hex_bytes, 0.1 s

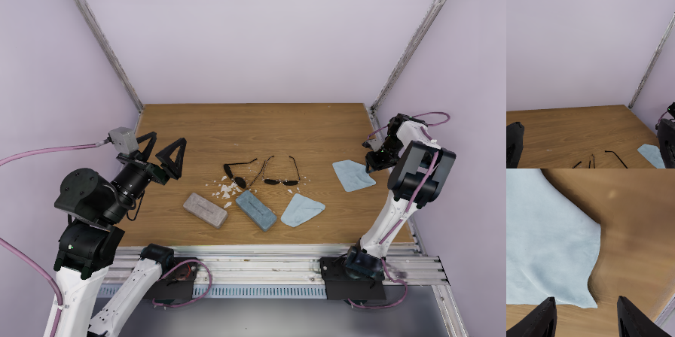R 474 799 476, -1 100 -4, 96 2 27, 41. L -197 414 322, 44 -3 90, 85 -30 -43, 91. Camera 852, 0 86 51, 100 0 0

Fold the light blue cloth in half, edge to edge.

7FA7FB8298047FF8088EE800800800800800800000
